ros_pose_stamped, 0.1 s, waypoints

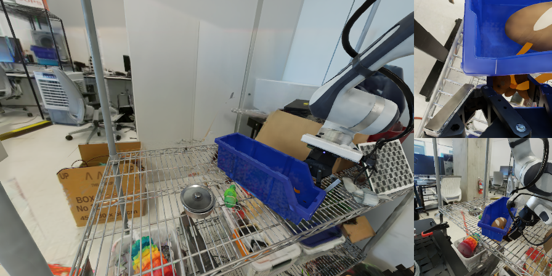R 581 -26 26, -20 42 -89, 88 47 2, 42. Camera 288 406 372, 87 -26 -41, -24 -97 9
pose: {position: {x: 0.5812, y: -0.0257, z: 0.0264}, orientation: {x: -0.498, y: -0.834, z: -0.133, w: 0.199}}
gripper: {position: 0.0419}

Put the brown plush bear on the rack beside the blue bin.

pose: {position: {x: 0.5815, y: -0.0216, z: 0.0166}, orientation: {x: -0.487, y: -0.839, z: -0.123, w: 0.211}}
gripper: {position: 0.0406}
